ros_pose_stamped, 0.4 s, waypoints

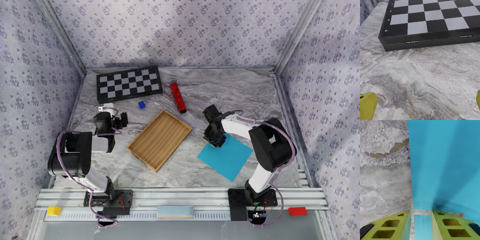R 259 -149 6, 8 12 -99, -62 -77 -15, 18. L 380 333 66, 87 16 -46, 16 -99 -4, 93. Camera -173 -7 955, 51 1 -86, 0 -100 -1
right_pose: {position: {x: 0.2593, y: -0.1487, z: 0.0063}, orientation: {x: -0.940, y: 0.332, z: -0.020, w: 0.071}}
right_gripper: {position: 0.0183}
left_pose: {position: {x: 0.3797, y: 0.3327, z: 0.0657}, orientation: {x: -0.853, y: -0.057, z: -0.515, w: 0.057}}
left_gripper: {position: 0.0930}

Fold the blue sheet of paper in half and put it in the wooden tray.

right_pose: {position: {x: 0.2607, y: -0.1464, z: 0.0035}, orientation: {x: -0.941, y: 0.328, z: -0.022, w: 0.078}}
right_gripper: {position: 0.0000}
left_pose: {position: {x: 0.3798, y: 0.3327, z: 0.0658}, orientation: {x: -0.853, y: -0.057, z: -0.515, w: 0.057}}
